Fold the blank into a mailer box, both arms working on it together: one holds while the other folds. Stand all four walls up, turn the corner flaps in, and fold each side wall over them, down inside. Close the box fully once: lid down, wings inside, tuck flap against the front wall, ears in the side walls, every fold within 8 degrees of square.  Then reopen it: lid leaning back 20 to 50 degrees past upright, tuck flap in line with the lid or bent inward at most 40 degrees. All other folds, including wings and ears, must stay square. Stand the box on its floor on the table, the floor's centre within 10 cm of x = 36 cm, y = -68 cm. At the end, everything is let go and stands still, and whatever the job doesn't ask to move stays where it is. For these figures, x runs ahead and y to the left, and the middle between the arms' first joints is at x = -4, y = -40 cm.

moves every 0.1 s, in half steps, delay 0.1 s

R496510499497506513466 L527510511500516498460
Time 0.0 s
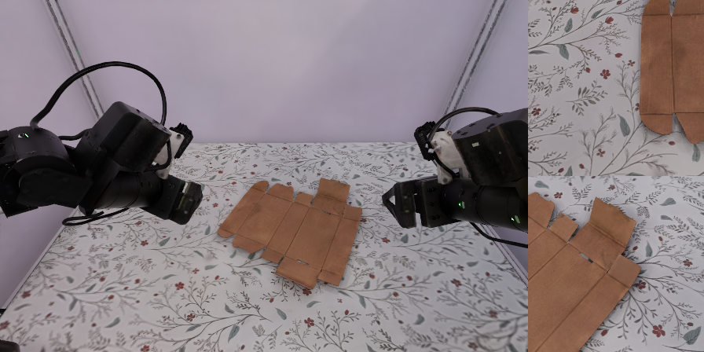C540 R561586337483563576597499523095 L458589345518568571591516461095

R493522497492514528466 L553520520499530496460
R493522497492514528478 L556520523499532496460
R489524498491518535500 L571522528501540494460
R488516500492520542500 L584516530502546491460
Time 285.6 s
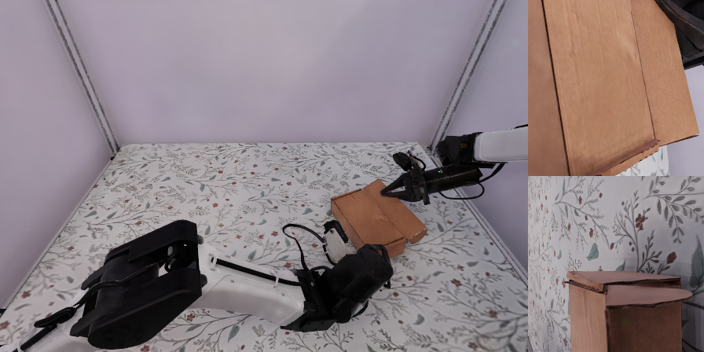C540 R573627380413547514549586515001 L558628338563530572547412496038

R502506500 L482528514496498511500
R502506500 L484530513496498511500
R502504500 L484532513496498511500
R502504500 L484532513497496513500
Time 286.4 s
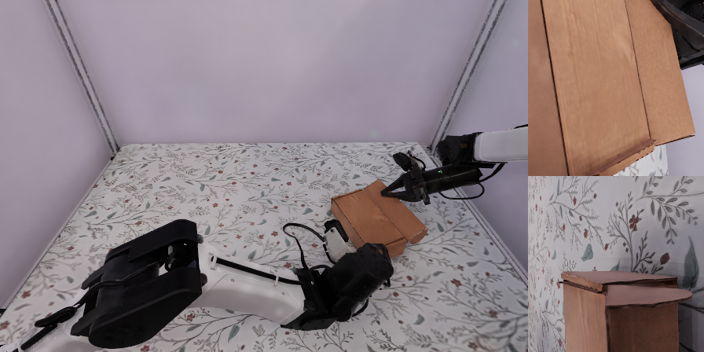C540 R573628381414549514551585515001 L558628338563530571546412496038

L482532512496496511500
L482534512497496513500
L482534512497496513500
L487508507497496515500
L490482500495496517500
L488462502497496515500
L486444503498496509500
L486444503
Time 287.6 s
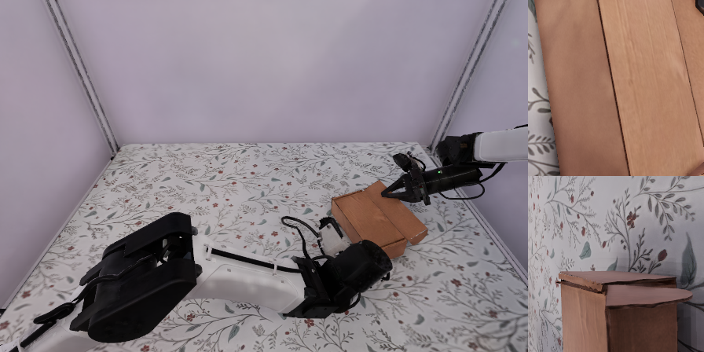C540 R574628380414549514551585514001 L553633341555543572561421501038

L524406479507504474500
L523406483507502474500
L522410485505502476500
L518424486504502479500
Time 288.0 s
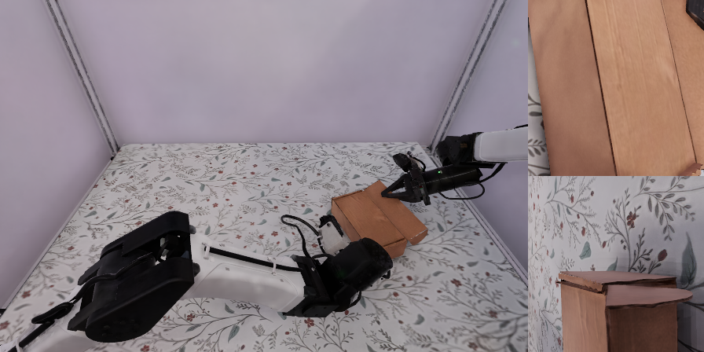C540 R574628380414549514551585514001 L554630341556541572559419500038

L512452489503502485500
L505484497501500494500
L500514502
L496526503
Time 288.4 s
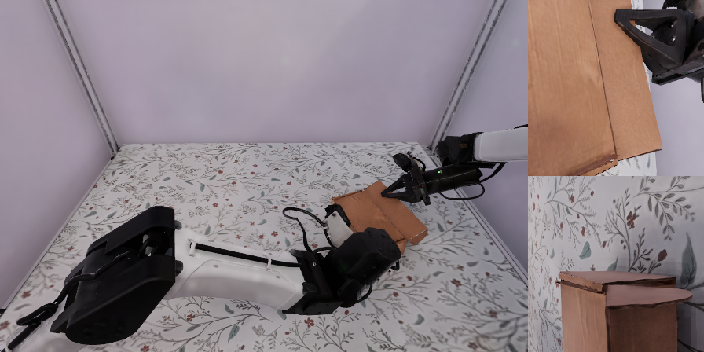C540 R574628380414549514551585514001 L556618340560533573550414497038

L496526503
L496526503497500505500
L496524503497500507500
L498524500497500507500
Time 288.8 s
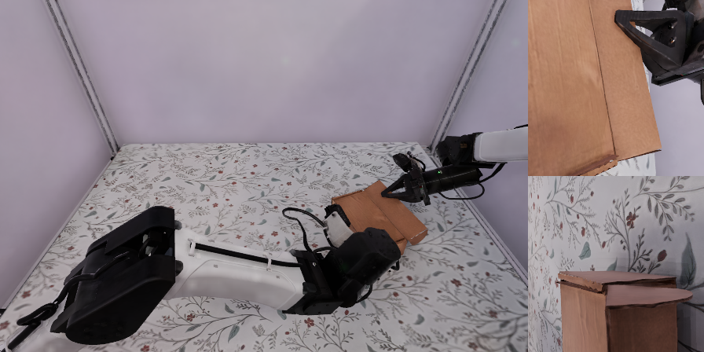C540 R574628380414549514551585514001 L556618340560533573550413498038

L498524500499502506500
L500520500
L500518500
L500518498
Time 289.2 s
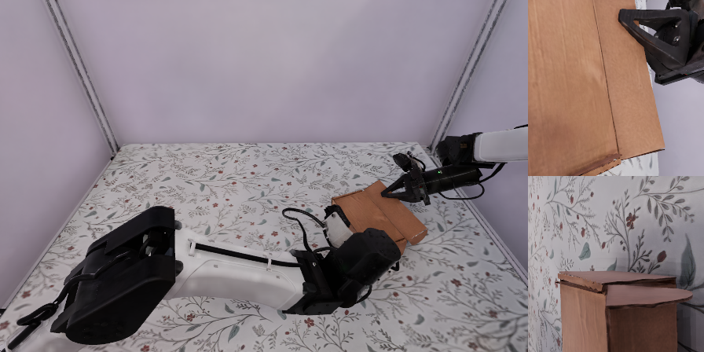C540 R574628381414549514551585515001 L556619339560534573551414498038

L502514498
L500510498
L502504498
hold
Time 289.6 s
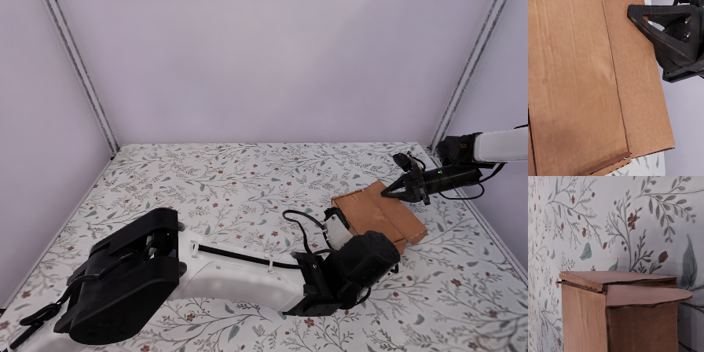C540 R573628381414549514551585515001 L556621339560535572552414498038

hold
hold
L496506499
L494512499498500498500
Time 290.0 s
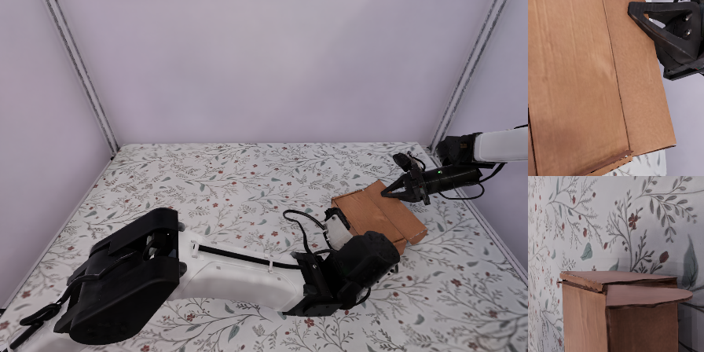C540 R573628381414549514551585515001 L556622339560535572552415498038

L489518498
L491512498497498496500
L496510499499498494500
L502506500500498492500
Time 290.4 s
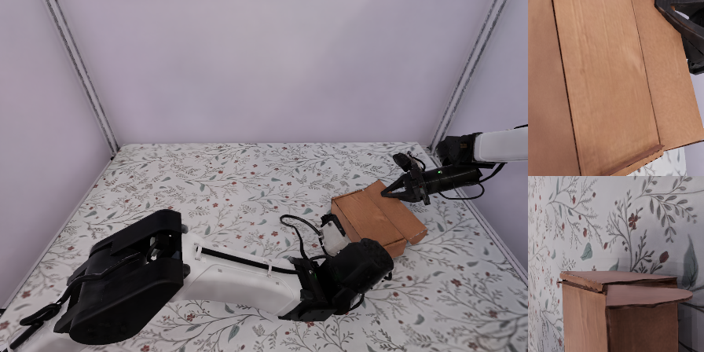C540 R573628381414549514551585515001 L554627338559538571555417499038

L505508503500498492500
L503516504498498492500
L503514504499498494500
L502510502499498494500
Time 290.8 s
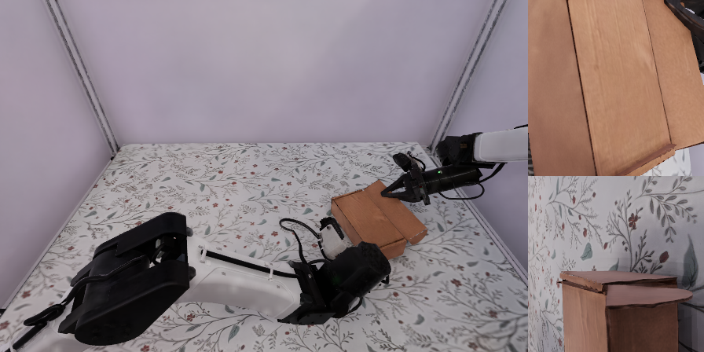C540 R573628381414549514551585515001 L554629339559537571555416498038

L506506501499498494500
L506500501498498492500
L507502503498498492500
L507502505500498492500
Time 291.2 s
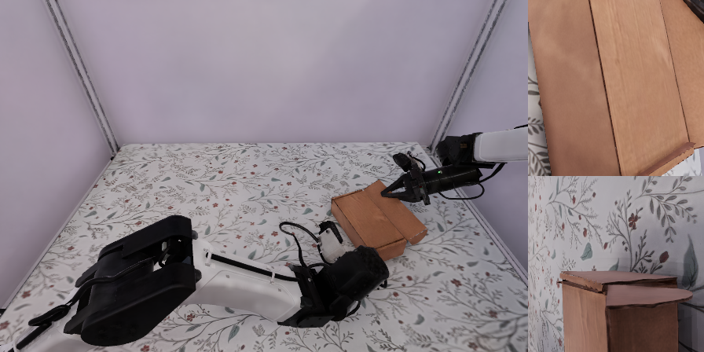C540 R573628381414549514551585515001 L554633339559538571556417499038

L507498505500498492500
L507494503500498492500
L507488503500498492500
L509482502500498492500
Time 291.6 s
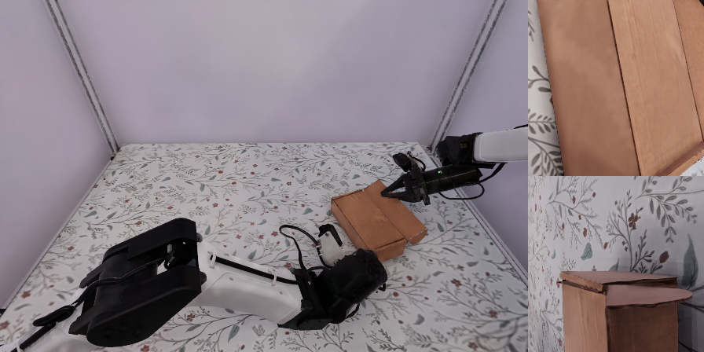C540 R573628381414549514551585515001 L554635339559538571556417499038

L507482503500498492500
L507484503500498492500
L507484503500498492500
L505486503499498494500
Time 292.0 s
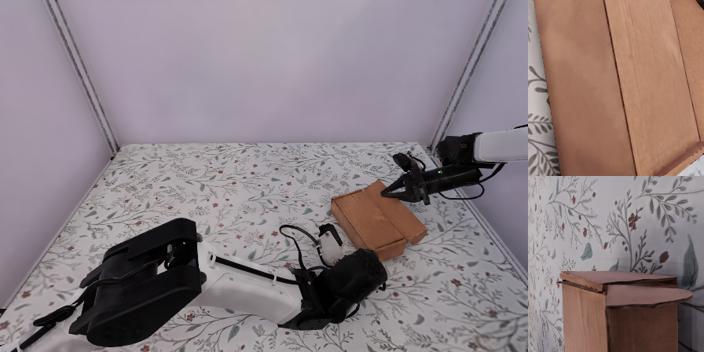C540 R573628381414549514551585515001 L554634339559537571555416498038

L505488503
L502490502
L504490501
L502494502
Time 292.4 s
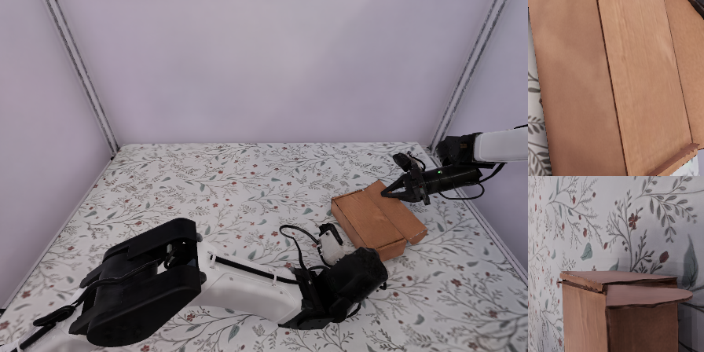C540 R573628381414549514551585515001 L555633339559537572553415499038

L500496502
hold
L498504500
L498504500
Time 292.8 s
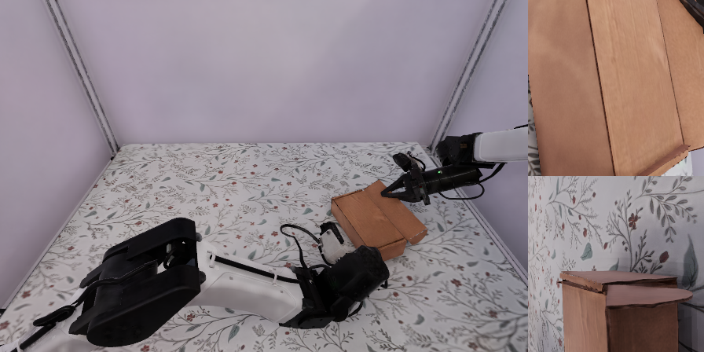C540 R573628381414549514551585515001 L555632339560536572552415499038

hold
hold
hold
hold
hold
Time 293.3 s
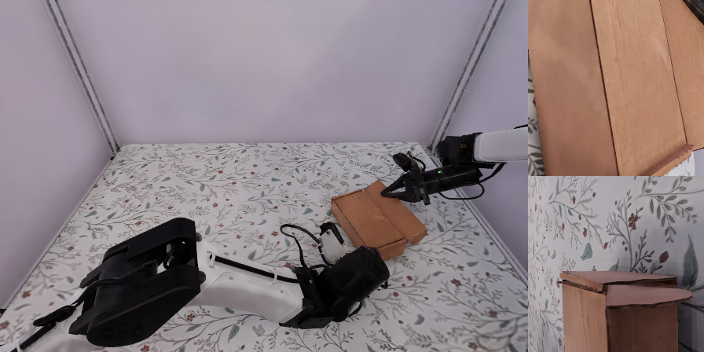C540 R573628381414549514551585515001 L555633339559537572553415500038

hold
L502502502
L505504503
L507510503
L505518503
L502524502500500500500
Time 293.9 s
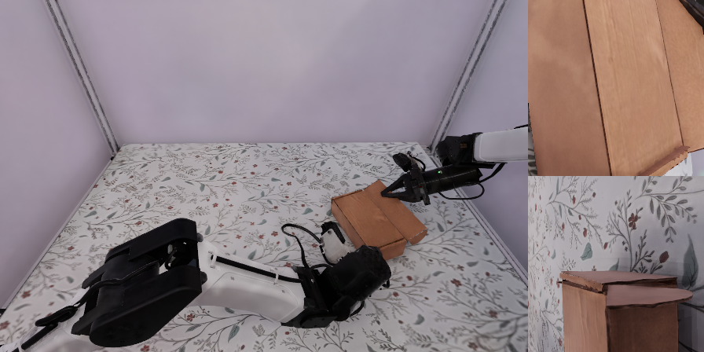C540 R573628381414549514551585515001 L556632339560536572552415499039

L502526502
L502518502
L502512502
L502508502
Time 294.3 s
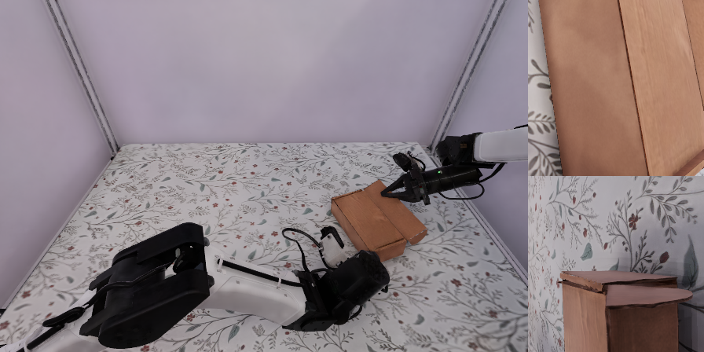C540 R573628381414549514551585515001 L556637339559538572554416500039

L502512500
L502512500
L500512500
L500512500
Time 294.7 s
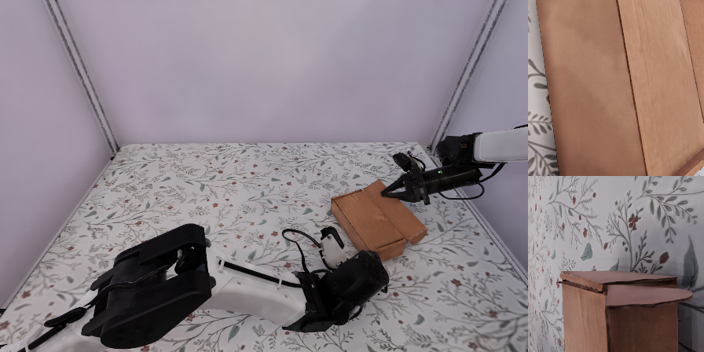C540 R573628381414549514551585515001 L556637339559536572553415500039

L498512500
L500512498
L498512498
L498512498
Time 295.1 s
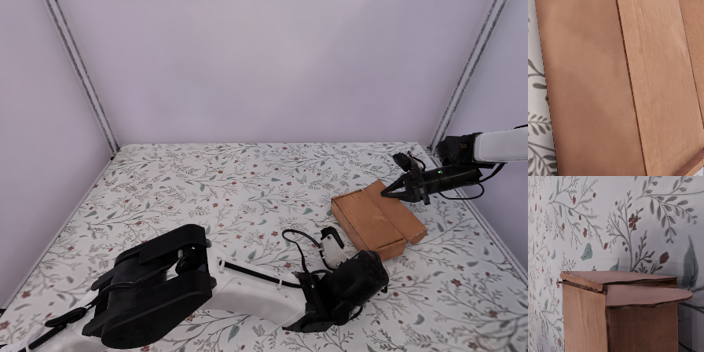C540 R573628381414549514551585515001 L556637339559536572552415499039

L498512498
L498512498
L496512499
L496512499
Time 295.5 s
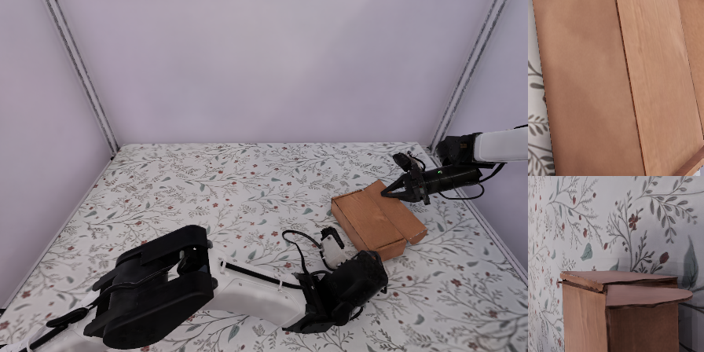C540 R573628381414549514551585515001 L556637339560535572551414499039

L496512499
L496510499
L496510499
L496510499
L496510499
L496510499
L496510499
L498510498
L498510498
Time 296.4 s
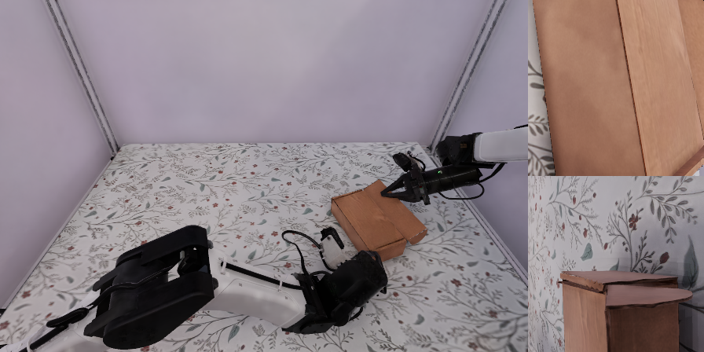C540 R573628381414549514551585515001 L556637339560534572551414499039

L498510498
L498508498
L498510498
L498510498
L498508498
L496496499499500506500
L494484499499500506500
L494476501499500506500
L495464503
L495464503
L495464505
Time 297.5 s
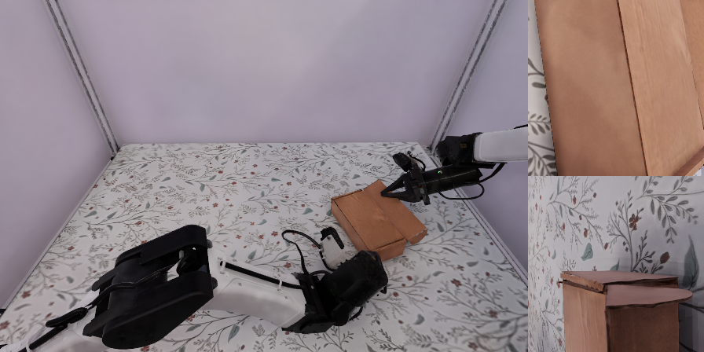C540 R573628381414549514550585515001 L556637339560536572553415499039

L497464505
L497464507
L500456508503498493500
L506444511505498487500
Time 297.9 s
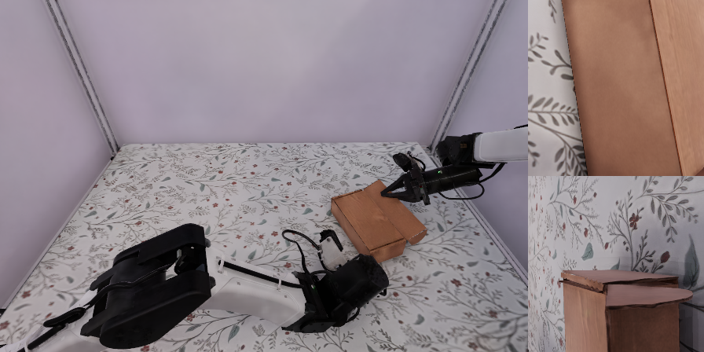C540 R573628380414549514550585515001 L555640338558542570558418501039

L508446511505498485500
L511446512505498485500
L510450510505498485500
L510458510505498487500
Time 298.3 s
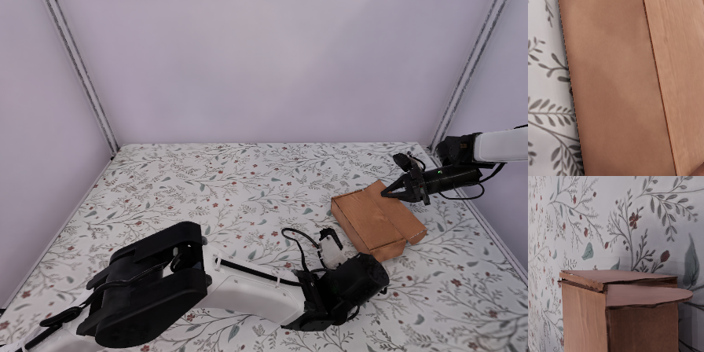C540 R573628380414549514550585514001 L554637338558541570558418501039

L508468511504498489500
L506480507504498491500
L505490505
L507496494
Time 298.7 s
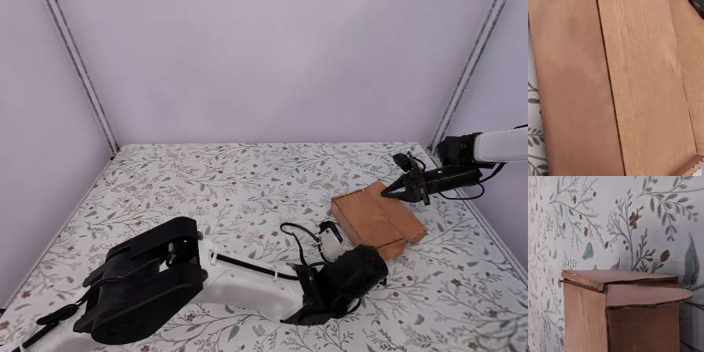C540 R573628380414549514550585514001 L555633341558537572554416500039

L509502486
L507504486
L506506489
L504506491
L504506491
L505506493
L503506493
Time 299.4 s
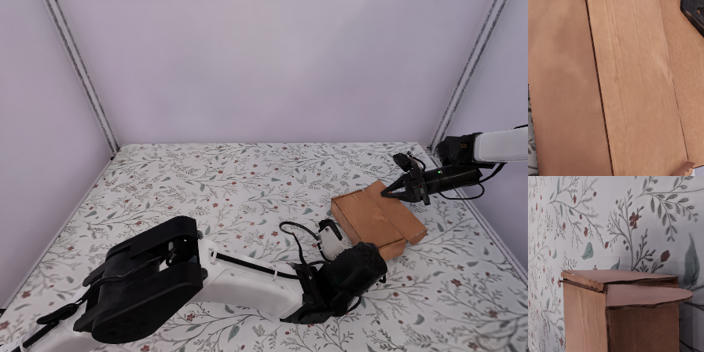C540 R573628380414549514550585514001 L555632341559536573553415499039

L501506496
L502504500
L500506500
L500504500
L498506500
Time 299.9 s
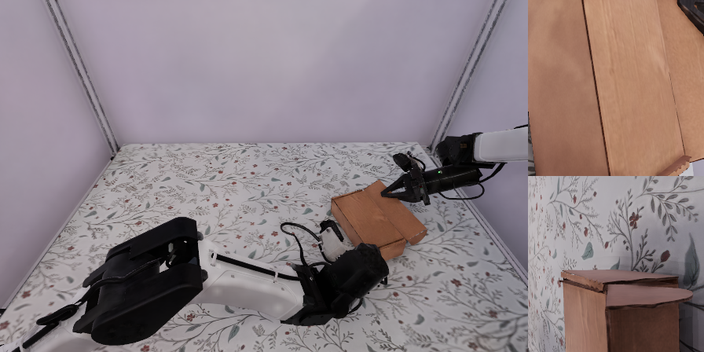C540 R573628380414549514550585514001 L555632341559536572552415499039

L500506500
L500508498
L500508498
L500514498
L500520498
L500526498
L500532498
L500538498
L502542498
L500544498
L500544498
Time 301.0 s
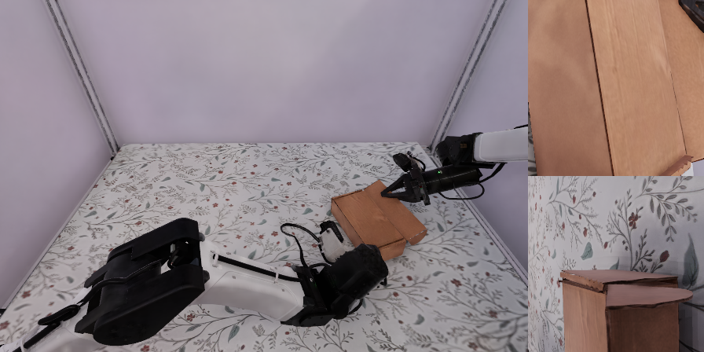C540 R573628380414549514550585514001 L555634341559536572552415499039

L500540498
L500538498
L500534498
L500532498
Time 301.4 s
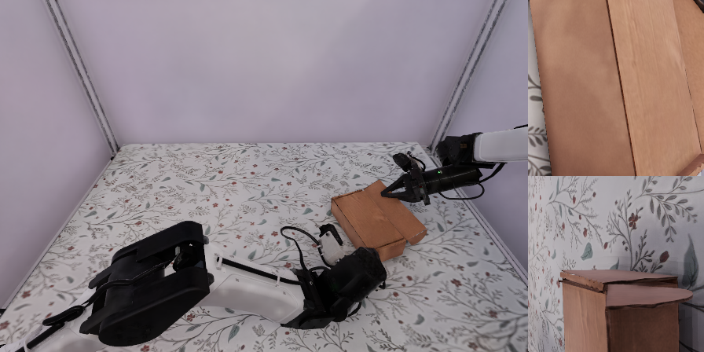C540 R573628380414549514551585515001 L555636341559536572552415499039

L500530498
L500528498
L500528498
L500528498
L498526498
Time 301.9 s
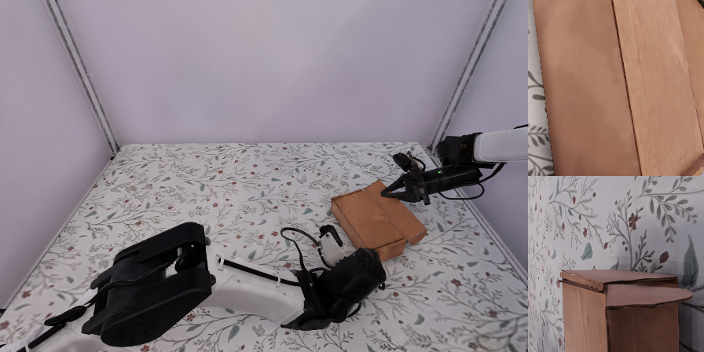C540 R573628381414549514551585515001 L556636341560535572551414499039

L495526497
L493524497497500507500
L493524497497500507500
L493522497498500509500
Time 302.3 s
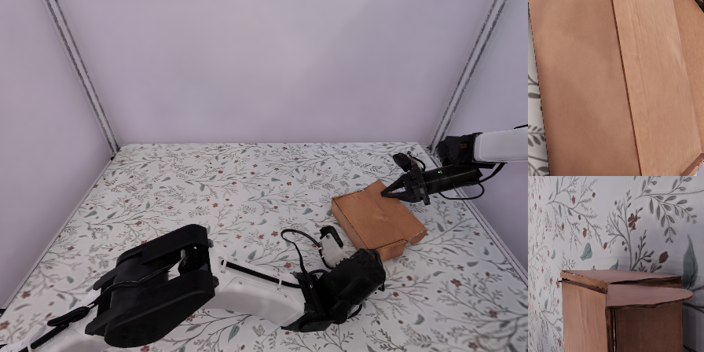C540 R573628381414549514551585515001 L556636341560533573550413498039

L493522497497500507500
L493522497497500507500
L493522497497500507500
L493522497497500507500
L493522497497500507500
L493520497497500507500
L494520499497500507500
L494520499497500507500
L494518499497500507500
L494518499497500507500
R500492498 L494516499
R499486496 L494516499
R499476496 L494516499
R497468495498502500500 L494516499
R495460495 L494516499499500506500
R493452495 L494516499
R491442494 L494516499499500506500
R487434495 L494516499499500506500
R482430493 L494516499499500506500
